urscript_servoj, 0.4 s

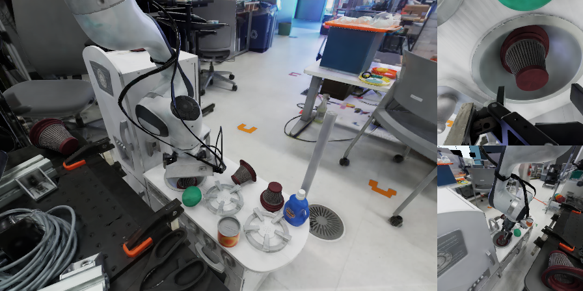R joints 21 75 -5 -88 95 160 -127, 585 165 49, 21 36 -91, -82 57 4, 78. Camera 232 -334 595, 59 56 -59, 70 -71 3
servoj([0.3595, 1.3086, -0.0863, -1.5297, 1.6649, 2.7975, -2.2134])
rq_move(25)

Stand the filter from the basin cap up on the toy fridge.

servoj([0.3670, 1.3101, -0.0792, -1.5309, 1.6964, 2.8489, -2.2286])
rq_move(24)
